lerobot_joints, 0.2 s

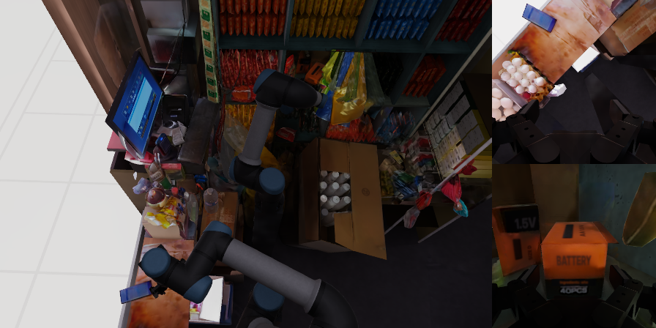R joints -294 -54 99 -37 96 181, -211 -971 448, -50 -85 -14, -86 51 0, 85. L joints -203 -116 115 -90 -90 17, 337 237 658, 2 -1 -100, -65 -76 -1, 85. Camera 77 434 1805, 3 -51 -86, -100 -7 0
{"right_j1.pos": -294.0, "right_j2.pos": -54.3, "right_j3.pos": 99.2, "right_j4.pos": -36.6, "right_j5.pos": 96.2, "right_j6.pos": 181.1, "right_grip.pos": 100, "left_j1.pos": -203.5, "left_j2.pos": -116.0, "left_j3.pos": 115.0, "left_j4.pos": -90.2, "left_j5.pos": -90.2, "left_j6.pos": 17.1, "left_grip.pos": 100}

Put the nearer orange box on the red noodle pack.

{"right_j1.pos": -294.2, "right_j2.pos": -52.9, "right_j3.pos": 96.4, "right_j4.pos": -35.3, "right_j5.pos": 95.9, "right_j6.pos": 181.0, "right_grip.pos": 100, "left_j1.pos": -203.5, "left_j2.pos": -116.0, "left_j3.pos": 115.0, "left_j4.pos": -90.2, "left_j5.pos": -90.2, "left_j6.pos": 17.1, "left_grip.pos": 100}
